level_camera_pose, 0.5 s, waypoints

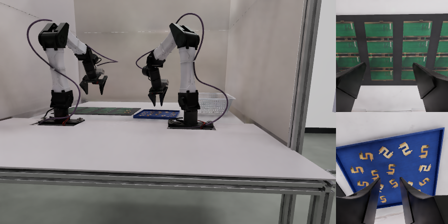R -56 164 1143, 17 92 35, 95 -5 -32, 37. L -462 107 1264, 5 86 51, 99 0 -10, 94. Camera 226, 0 18 98, 100 0 0
R486541536517592535595495468037 L384527566505586551599500490094

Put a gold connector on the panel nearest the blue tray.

R505544530518591536591499458036 L384527566505586551599500490095
